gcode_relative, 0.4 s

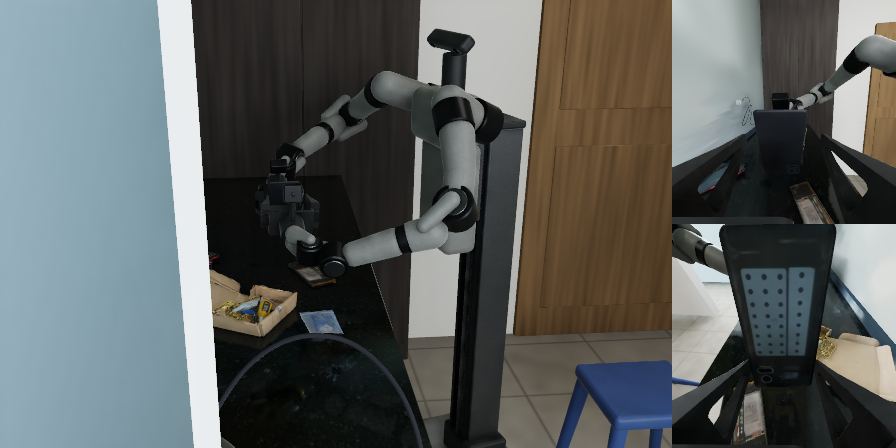R 419 -61 185, 17 91 -37, 98 -19 -1, 76. L 429 21 254, -18 -92 33, -98 19 -1, 89. Camera 935 1691 827, -33 -88 -34, -94 35 0

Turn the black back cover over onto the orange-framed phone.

T1 G91 G1 X-0.8 Y2.1 Z2.9 A1.0 B-0.2 C0.1 S72.2
T2 G91 G1 X0.0 Y0.0 Z0.0 A0.0 B0.0 C0.0 S89.6
